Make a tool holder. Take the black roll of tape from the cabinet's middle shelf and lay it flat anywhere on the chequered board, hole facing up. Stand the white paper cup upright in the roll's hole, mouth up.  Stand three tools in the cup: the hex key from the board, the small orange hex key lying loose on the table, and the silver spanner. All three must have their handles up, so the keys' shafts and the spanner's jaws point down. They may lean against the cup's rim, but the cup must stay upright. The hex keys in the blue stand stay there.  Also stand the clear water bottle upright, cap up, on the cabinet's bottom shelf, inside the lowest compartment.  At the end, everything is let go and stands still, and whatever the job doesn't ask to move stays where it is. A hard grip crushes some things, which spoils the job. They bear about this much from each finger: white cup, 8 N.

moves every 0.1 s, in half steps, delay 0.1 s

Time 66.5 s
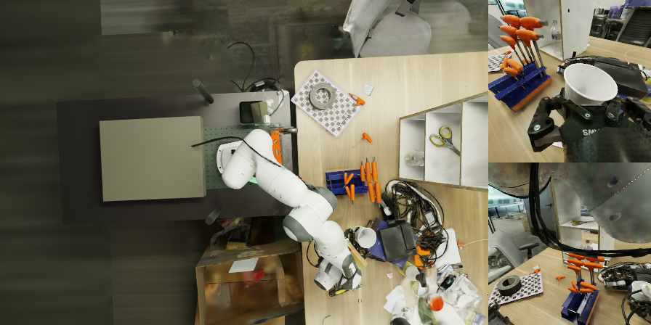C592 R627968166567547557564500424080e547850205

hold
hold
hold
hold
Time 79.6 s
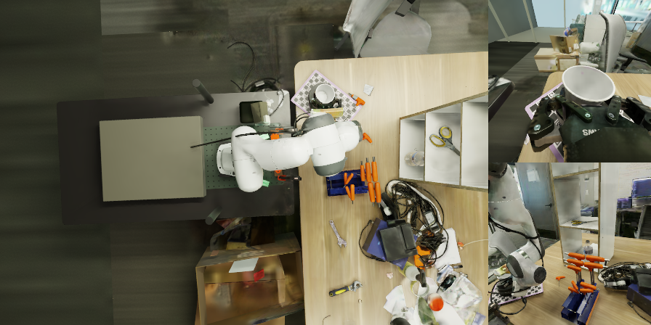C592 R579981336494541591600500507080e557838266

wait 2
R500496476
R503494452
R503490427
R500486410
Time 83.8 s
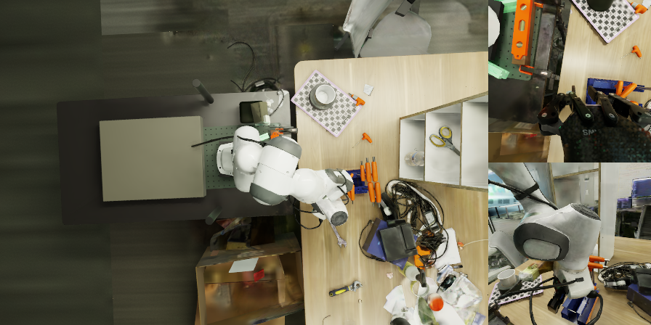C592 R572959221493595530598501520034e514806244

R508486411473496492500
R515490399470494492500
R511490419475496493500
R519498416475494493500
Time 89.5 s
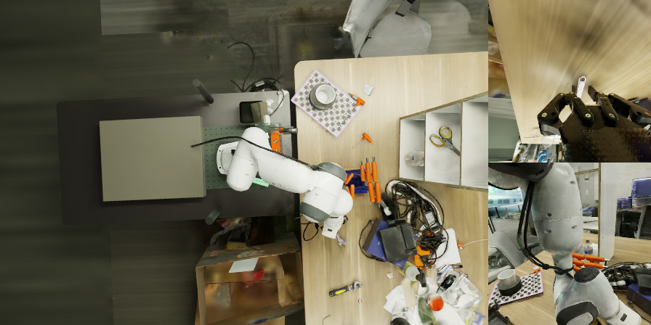C592 R596999167518591463590500544032e557848224

R498500501501502502467
R500500503501502502469
R499502506501500502479
R499502506501500502485
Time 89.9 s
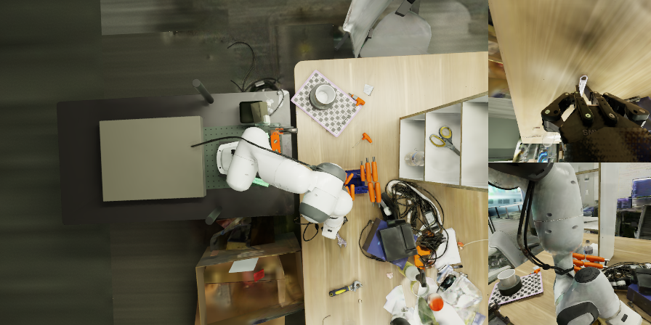C592 R596998166518591463590500544015e557847224

R499502506501500502485
R499502506501500502485
R499502506
R499502506
R499502506
R499502506
R499474506
R498446504
R497420502
R493394497
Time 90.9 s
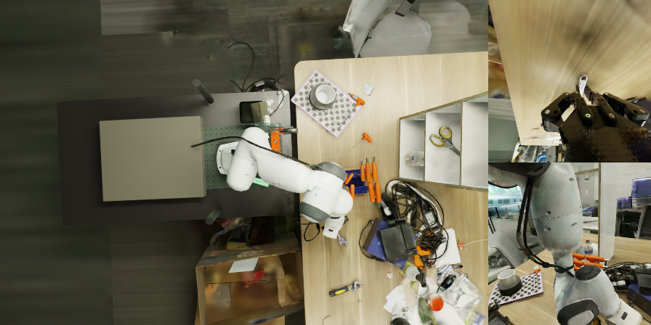C592 R598995167518592465590500545015e555844226

R488406494
R484428494
R481452494
R481470491
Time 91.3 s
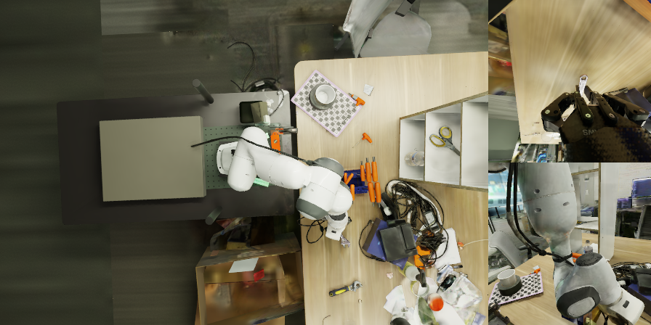C592 R598988168518592466590499544015e553838228

R483476490
R486476488
R492476489
R497480492
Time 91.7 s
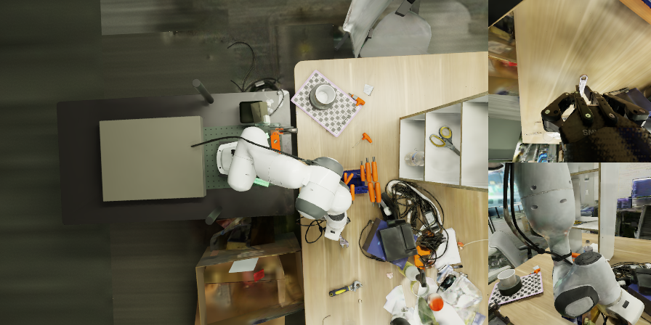C592 R596986167517592465590500544015e552837229

R499486496
R500494497
hold
hold
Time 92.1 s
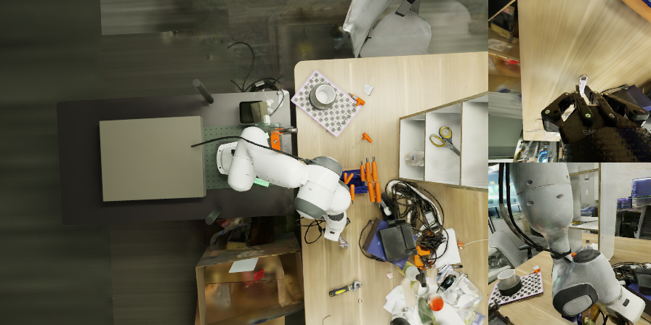C592 R596984167518592464590500544015e551835229

R502504499
R502504499
R502504499
R502504499
R502504499
R502504499
R502504499
R502504499
R486484522507500503490
R469462546513498505490
R450434582524498510490
R435408609534496513490
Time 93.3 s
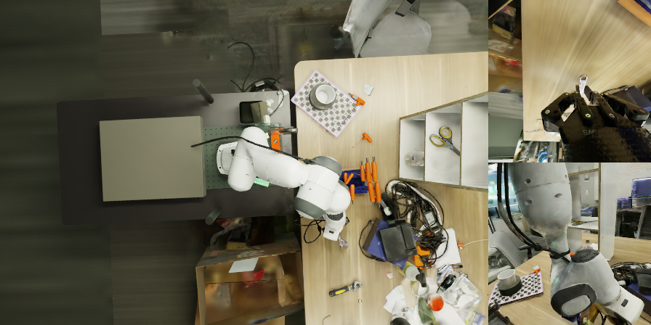C592 R592983171515594468590501544015e546829232

R432390633543498516490
R447406606535498512490
R449408615538500512490
R455424610537500511490
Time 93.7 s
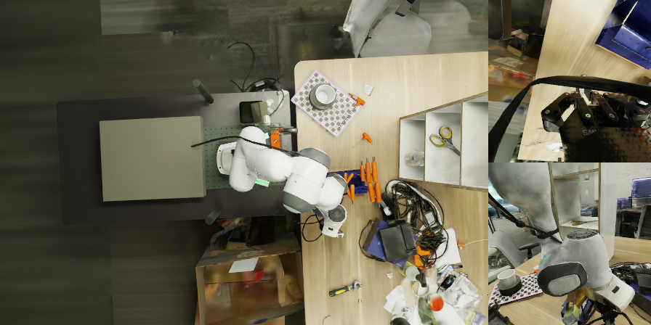C592 R586971186509598485589499545015e534817238

R458434610536502514490
R467438609535504512490
R475450583529504509490
R479454581526506509490
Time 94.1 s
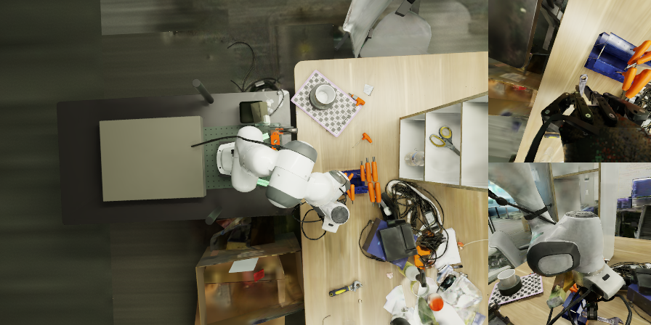C592 R583964201503600500589497545015e524810242

R480456583524508510490
R480454593524508510490
R483460576519506509490
R485458579519506509490
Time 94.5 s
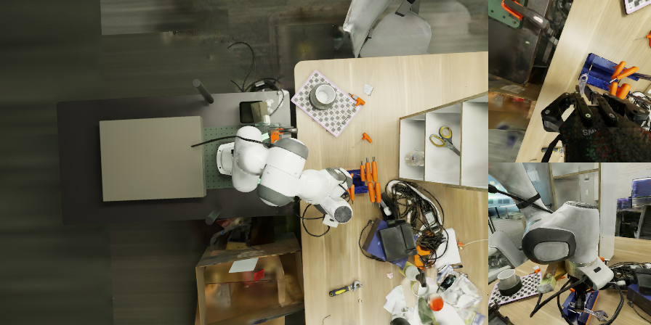C592 R582961211500600510590496543015e518807244

R485456584519508509490
R485454594520508511490
R486460578516508508490
R488458580515508507490
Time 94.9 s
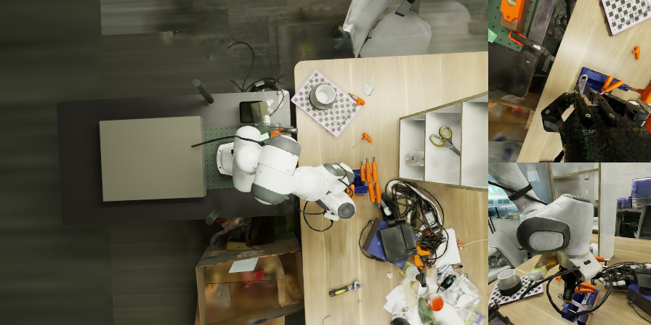C592 R581957222496598518591496542015e513806245

R487458585516508508490
R486456595517510507490
R489460581515508507490
R489460581515508507490
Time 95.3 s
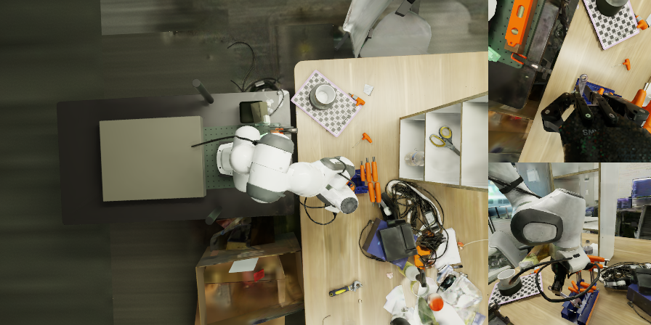C592 R581952235493597525591496540015e508804247

R488458584515510507490
R488456594516510508490
R489460579513510508490
R489460581513508508490
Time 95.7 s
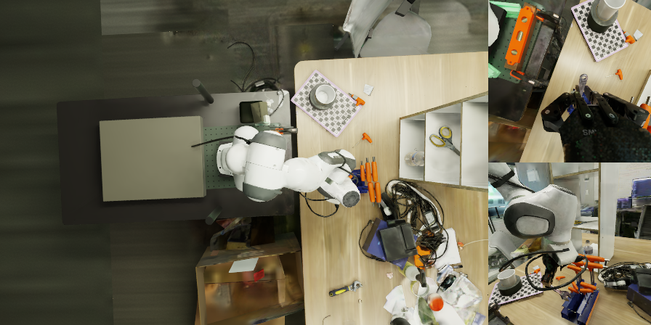C592 R581949246492595531592495539015e505803248

R488460584513508508490
R487458592513510508490
R487462575510508508490
R485462579510508508490
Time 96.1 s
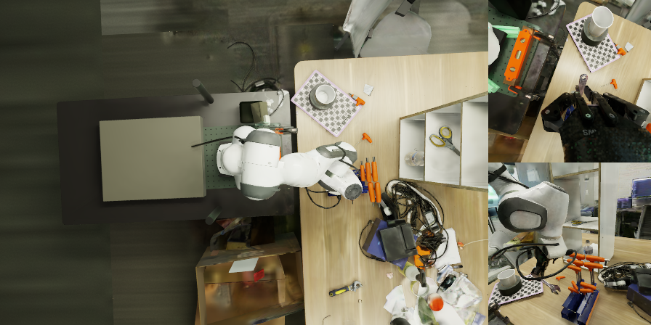C592 R581945257490593536593495537015e502803250

R485460584511508509490
R487458592514510510490
R487462575510508508490
R488462577510508508490
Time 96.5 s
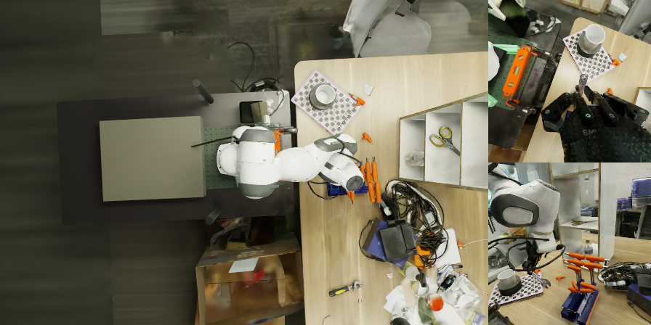C592 R580941269489590541593495536015e499802251

R486462581511508509490
R486460591512508511490
R487464575510508510490
R491464577509508509490
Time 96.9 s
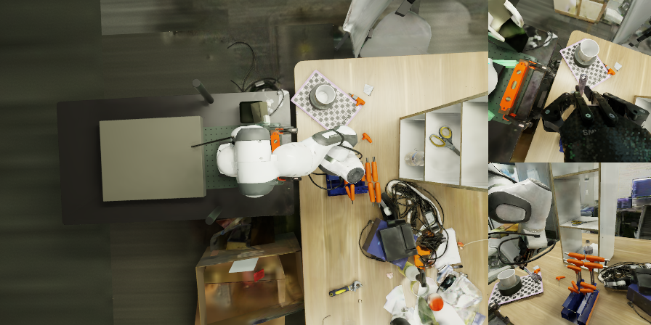C592 R579938281487588546594496534015e497802252

R492462582511508509490
R493460591512508511490
R494464575510506510490
R496464578510506510490
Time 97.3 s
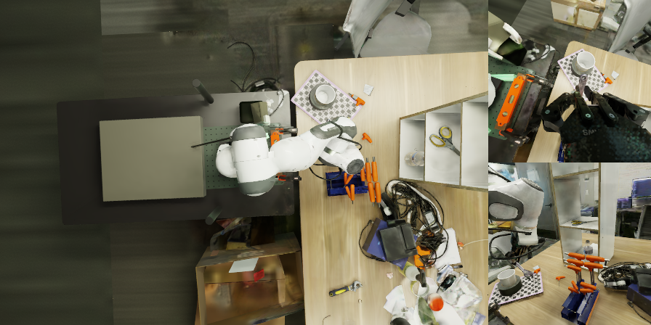C592 R578935294486585550594496533015e496802253

R498464584511508509490
R498464594512508511490
R498468577510506510490
R499470582511506512490
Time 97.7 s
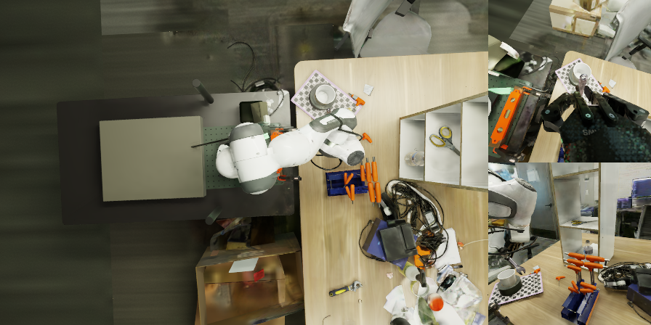C592 R577932306486582555595496531015e496802254

R501474585511506512490
R502474597514508512490
R502480579511506512490
R503486584512506514490
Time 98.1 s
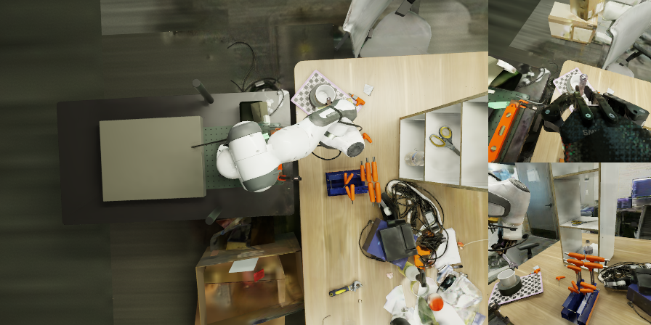C592 R577929316485579559595496530015e497802256

R505492587512506514490
R506494596515506514490
R507504603518506515490
R508516605519506513490
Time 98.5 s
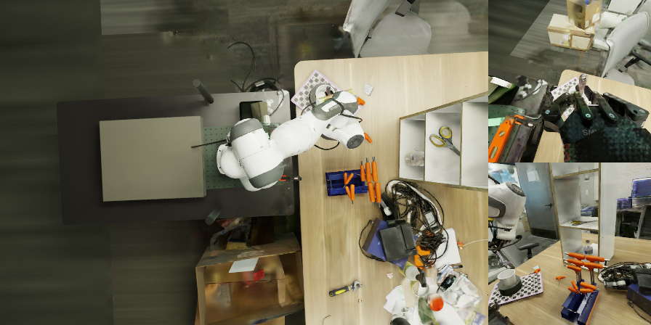C592 R576928329484574565596497527015e500803258

R510516576514504510490
R513532557514504510490
R517544545516504508490
R516554530515504507490
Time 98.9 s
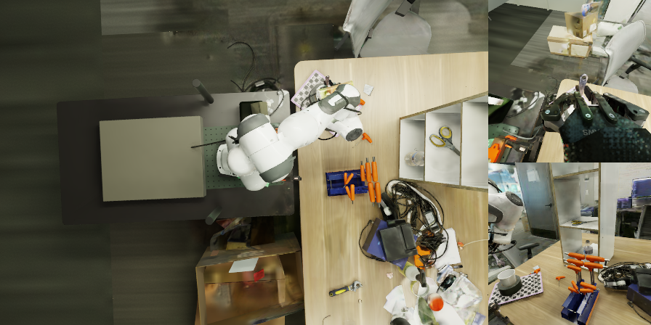C592 R575932338482568571597499525015e508804263

R514564520510502508490
R514568512506500505490
R517568507505500504490
R520568503
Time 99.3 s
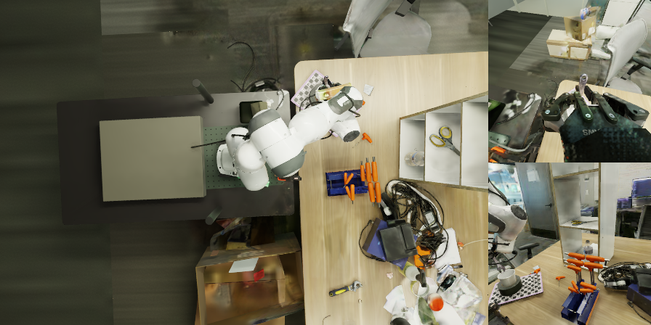C592 R575942340481565573597499525015e517807266

R520568501
R520570498
R521568495
R520550498
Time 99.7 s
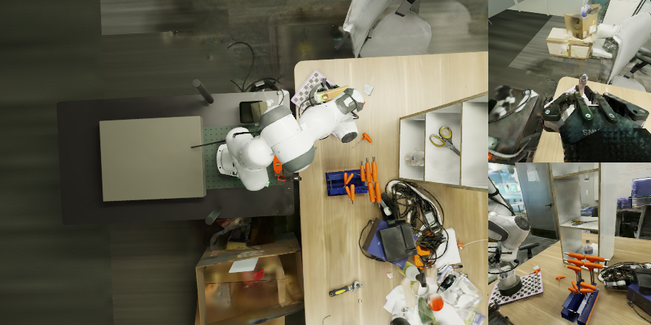C592 R575954339481565573597499526015e525812270

R520544498
R520536501
R520532501
R517528500
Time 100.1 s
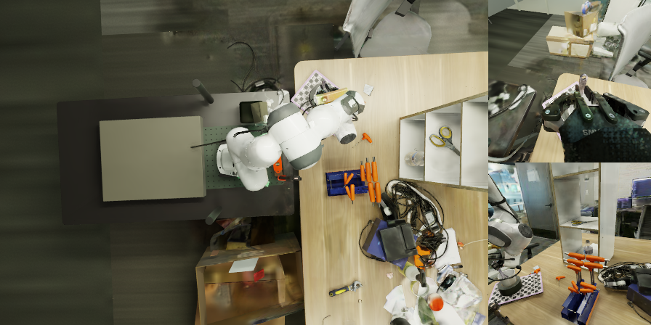C592 R575960338481565573597500526015e531815272

R517520500
R517516500
R517514500
R517516500
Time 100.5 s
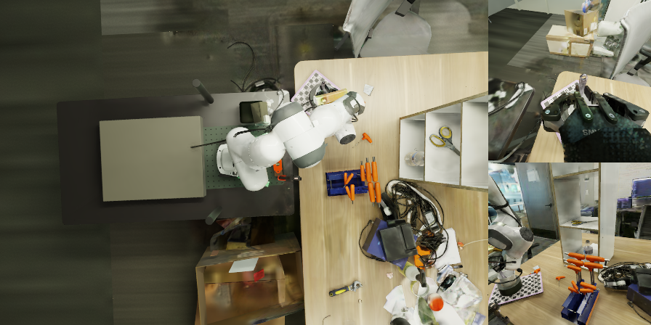C592 R576963338481565573597500526015e533817273

R517518500
R514518500
R516512501
R516506501
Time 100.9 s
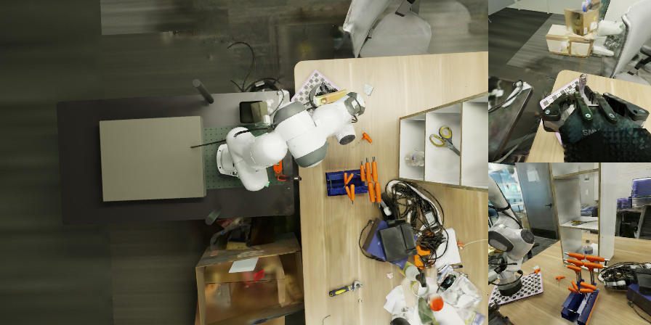C592 R576965338481565573597500526015e535818273

R516502501
R516498501
R516498501
R511498502
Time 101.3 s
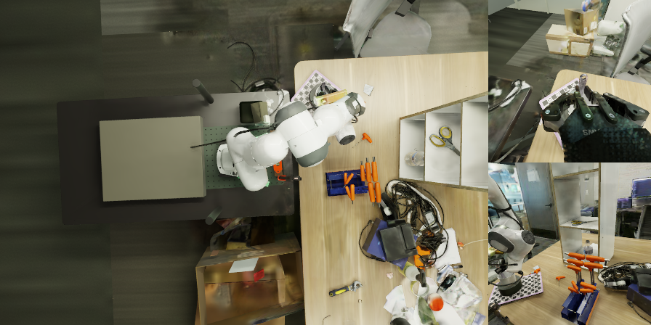C592 R577965337481565574597499525015e536819273

R507498503502502503515
R501498504502502503515
R496498505502500503515
R495498503502500503507
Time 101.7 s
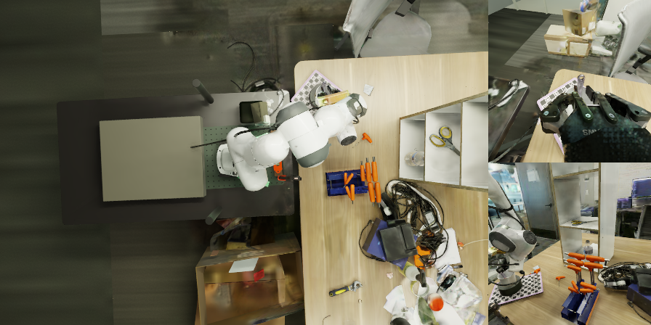C592 R578965338482564574597499524030e536819273

R494500502
R496500501
hold
hold
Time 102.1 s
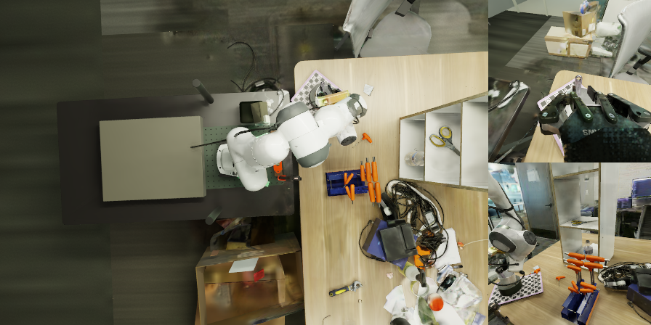C592 R578965338481564575597500524030e536819273

hold
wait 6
R503484480
R508470463
R512454445
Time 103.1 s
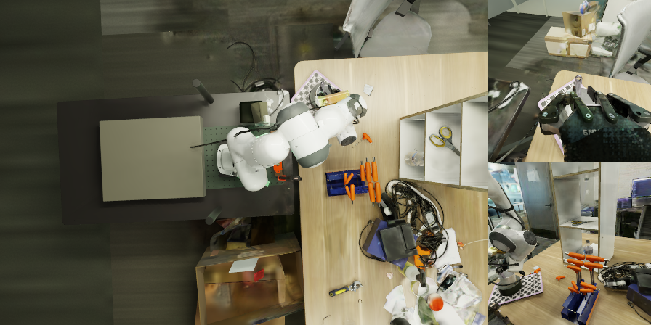C592 R579964336481564575597501524030e536818271

R513438432
R518426421488508496500
R522418416475514496500
R536424426465520495500
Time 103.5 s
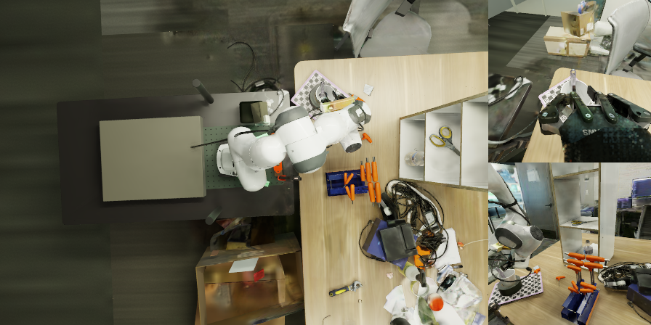C592 R585957326485568572598502519030e531814267

R551434437458524493500
R537452459468518493500
R545474473468520496500
R555492478467522499500
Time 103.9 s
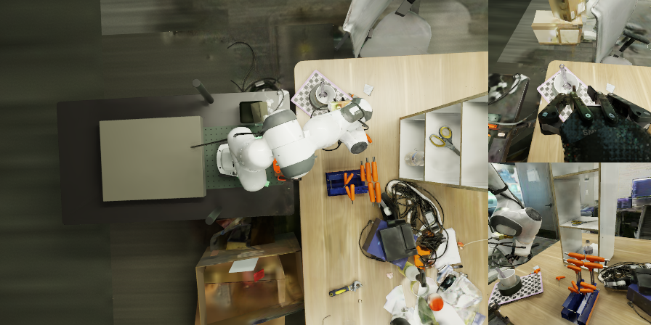C592 R593950320494579561600502508030e524810266

R553502482470520499500
R570510492470522499500
R583522500470524499500
R579528501473522500500
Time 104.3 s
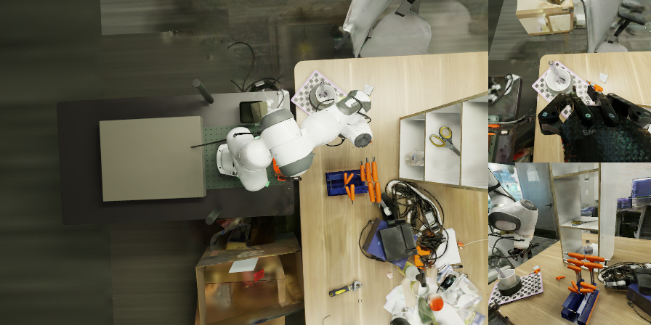C592 R602951318500586550600503495030e524811268

R581546507471524501500
R582560508470528502500
R570554509474524501500
R567564512474526501500
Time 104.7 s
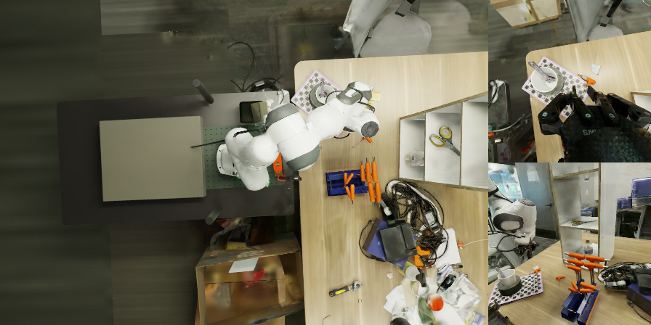C592 R611957319503592539598504482030e530816273

R567574512471530501500
R555560508476524500500
R550568511474526501500
R547572511472528502500
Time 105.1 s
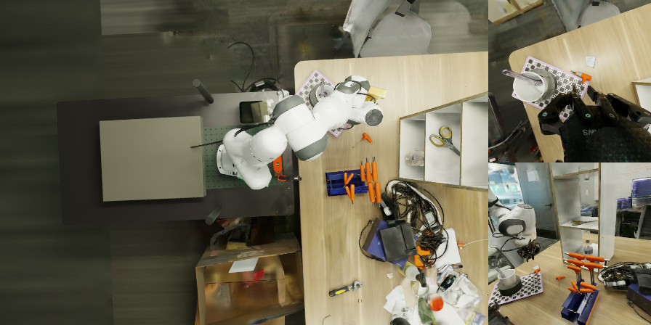C592 R616965320504596529595505469030e535821281

R540556508476522500500
R539556510474522501500
R533552509475522503500
R530548508475522503500
